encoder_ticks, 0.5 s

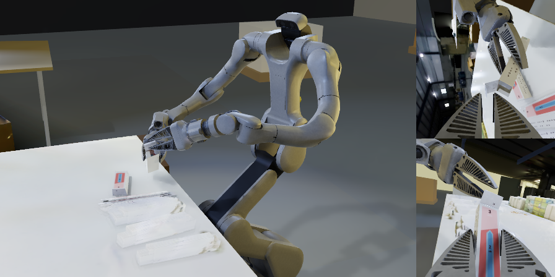R joints -77 -43 -24 -84 32 14 39, 349 -77 117, 58 81 -11, 81 -56 15, 54. L joints 55 34 23 -88 40 -44 -38, 375 -23 201, 44 -81 -38, -12 36 -92, 21. Base. Camera 1161 1427 816, -55 -76 -34, -81 58 0
1170,1563,1777,1087,2411,2208,2486,54,2677,2438,2308,1041,2506,1548,1618,21,0,0,2048

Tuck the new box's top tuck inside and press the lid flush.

1170,1563,1777,1087,2411,2208,2486,44,2663,2441,2312,1030,2510,1554,1600,22,0,0,2048
